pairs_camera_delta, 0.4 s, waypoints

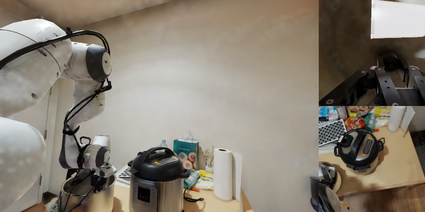R -305 496 624, -5 100 -8, -30 6 95, 27. Camera 487, 4 -100 8

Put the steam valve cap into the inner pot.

position x=+4 y=+2 z=+5 rotation rx=+0.0 ry=+0.0 rz=-0.5 grip=-27
